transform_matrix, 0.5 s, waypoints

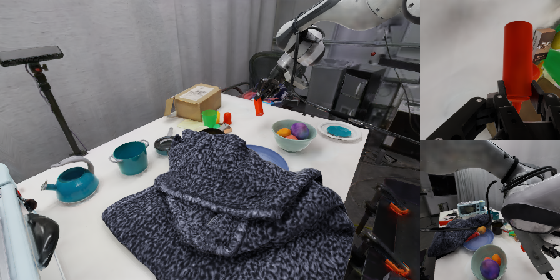R 738 -270 133, 46 34 -82, 24 84 48, 33. Camera 297 569 500, 57 -62 -54, -75 -66 -4
matrix: -0.853 0.238 0.464 0.738 0.419 0.843 0.337 -0.270 -0.311 0.482 -0.819 0.133; gripper: 0.033

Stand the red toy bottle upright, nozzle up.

matrix: -0.748 -0.174 0.640 0.746 0.109 0.919 0.378 -0.279 -0.655 0.352 -0.669 0.133; gripper: 0.000
